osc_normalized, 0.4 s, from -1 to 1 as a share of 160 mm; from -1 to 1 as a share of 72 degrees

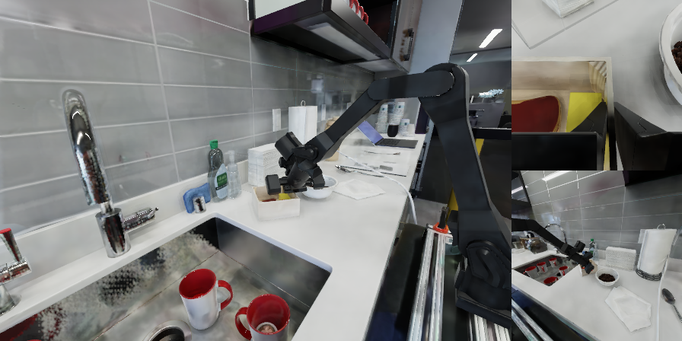R 465 -107 51, 54 -43 -72, -61 -79 1, 3. Camera 99 451 349, 65 -69 -31, -74 -68 -4

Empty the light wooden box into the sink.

[-0.003, 0.360, 0.262, -0.106, 0.052, 0.235, 1.00]
